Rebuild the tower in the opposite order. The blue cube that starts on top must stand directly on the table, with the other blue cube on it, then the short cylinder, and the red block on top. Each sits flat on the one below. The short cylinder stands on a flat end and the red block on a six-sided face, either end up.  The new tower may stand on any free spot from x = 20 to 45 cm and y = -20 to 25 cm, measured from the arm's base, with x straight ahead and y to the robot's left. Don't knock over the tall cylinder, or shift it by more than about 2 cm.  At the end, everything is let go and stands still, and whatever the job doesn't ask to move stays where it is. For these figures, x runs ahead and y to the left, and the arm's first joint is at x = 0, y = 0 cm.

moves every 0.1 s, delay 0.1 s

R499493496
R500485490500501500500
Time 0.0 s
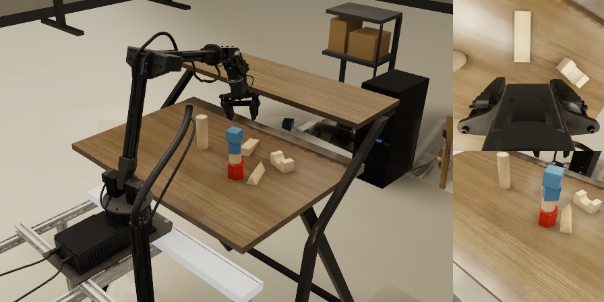C528 R508641555518598505406516532051

R497482476499506505500
R494478465499509508500
R494479457500511509500
R494483452499513510500
R495492458499509507500
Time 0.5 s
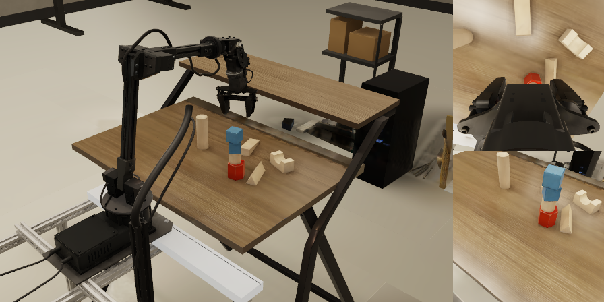C528 R504633543506600500409505541051

R496498465500505503500
R497503479501503502500
R500506489
R501504494
R501502496
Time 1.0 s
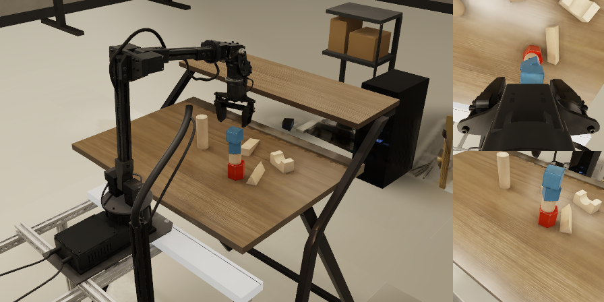C528 R502633531498600498412499547051

R502500498
R502499498
R502500497
R501500497
R501500498
hold
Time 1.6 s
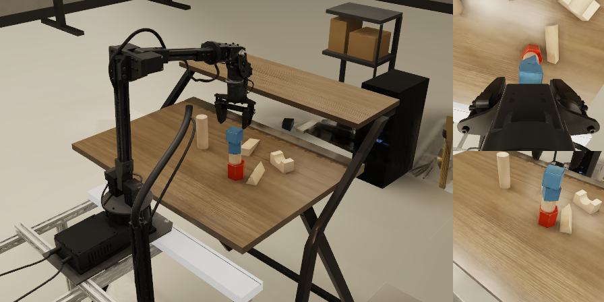C528 R502634531498600498412499548051

hold
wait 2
R501510500
R501520500
R500524499
R499524499
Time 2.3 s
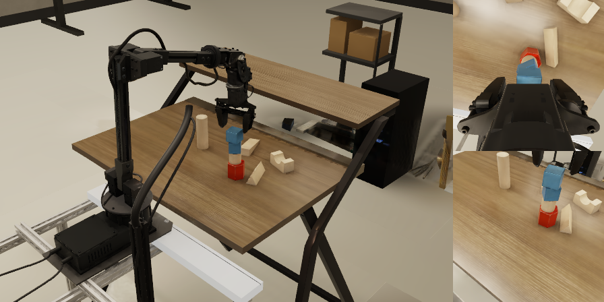C528 R503637531501600501412500548051

R499517500
R499513500
R500504500498500500460
R500499500498500500460
R499499500499500501463
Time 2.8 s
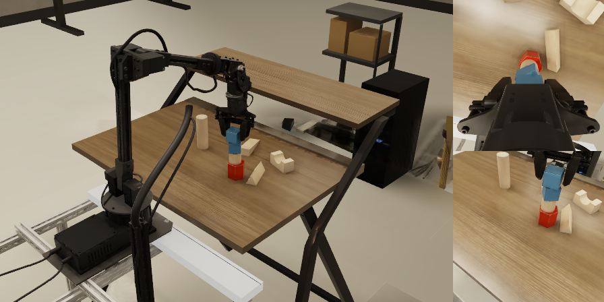C528 R503642531501600501412500548034

R499500500499500501470
R500501500499500500471
R500501500499500500471
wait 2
R500490501
R500480500
R487480502500497500490
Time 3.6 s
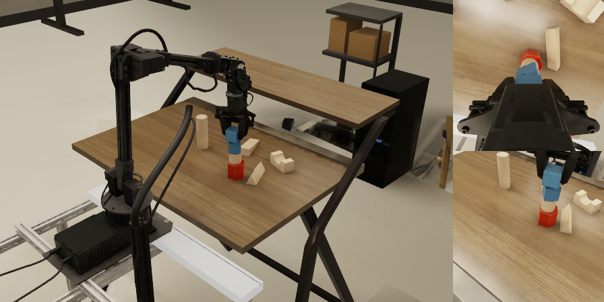C528 R503639531499600499412500548030

R473486504500494499490
R460500505500487499490
R450513507500480500490
R455527505500476501490
R464534505501474500490
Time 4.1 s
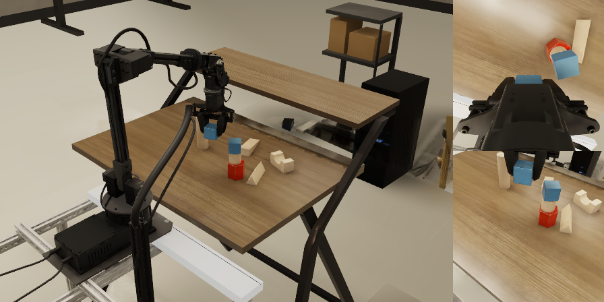C528 R488641532499600498405500531030

R476538503500479500490
R484539502499484501490
R491534501499490501490
R494531499498495501490
R496521500
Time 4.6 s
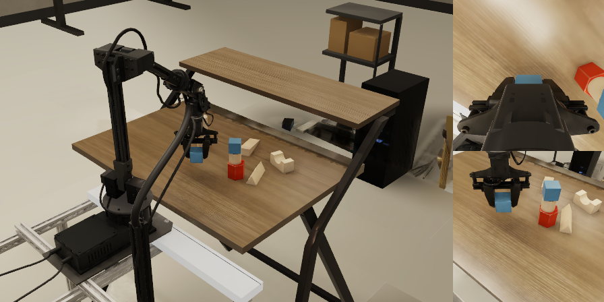C528 R479657533501600500400501503030

R497514499
R497507500
R498504500
R498502501
R498502500
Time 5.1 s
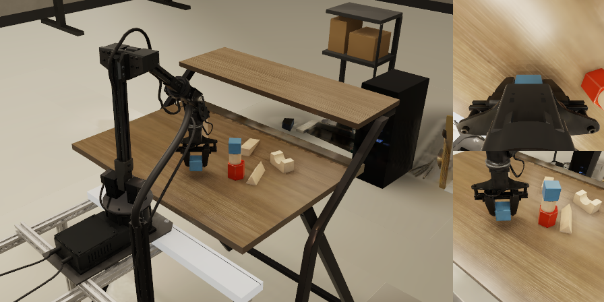C528 R479662533501600499400501502030

R498502500
R498502501
R498501500
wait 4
R500503500
R499506500501500500490
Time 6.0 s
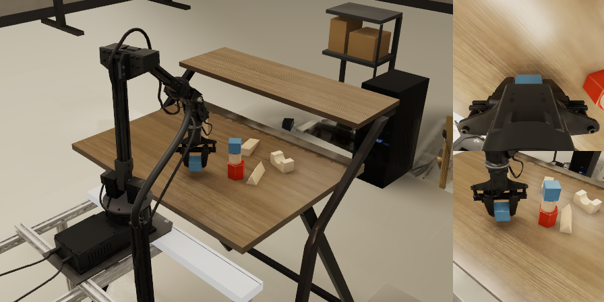C528 R478662533501600499400501502030

R499507501
R500508500
R500508500
R500506499
R500503499
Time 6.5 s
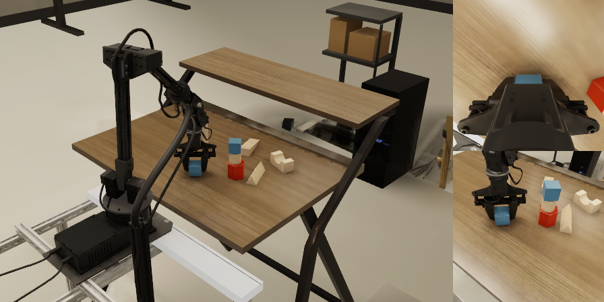C528 R478666533500600500400500502030

hold
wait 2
R500500500500501500522
R500499500500500500522
R500486500500500500518
R500474500
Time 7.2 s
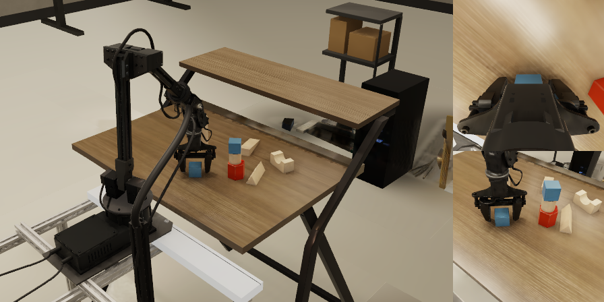C528 R478666533500600500400500502048

R501459500
R503447503
R515440502503501498500
R525438500503501498500
R543461498502502498500
